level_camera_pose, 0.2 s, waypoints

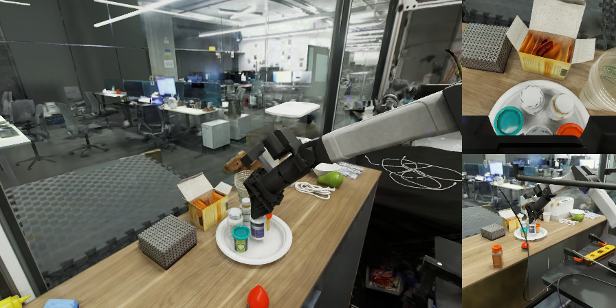R 65 377 518, -63 71 32, 46 1 89, 37. Camera 472, -1 36 93, 100 2 0
R516594379437571532546501589037

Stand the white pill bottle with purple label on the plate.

R514596381435568534546500589000
